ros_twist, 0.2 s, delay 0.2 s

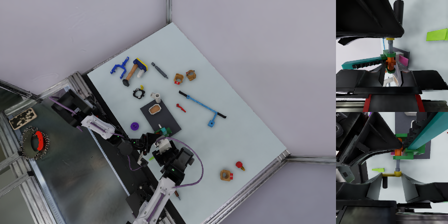R 209 -139 82, 0 70 -72, 100 -6 -5, 60. L 220 -61 76, 77 -55 -34, -38 3 -92, 31. Camera 217 -169 955, 15 21 -97, 81 -59 0

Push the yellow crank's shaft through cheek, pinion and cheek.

right_twist: {linear: {x: 0.000, y: 0.025, z: 0.003}, angular: {x: 0.00, y: 0.00, z: 0.00}}
right_gripper: {position: 0.048}
left_twist: {linear: {x: -0.003, y: 0.000, z: -0.002}, angular: {x: 0.00, y: 0.00, z: 0.00}}
left_gripper: {position: 0.019}
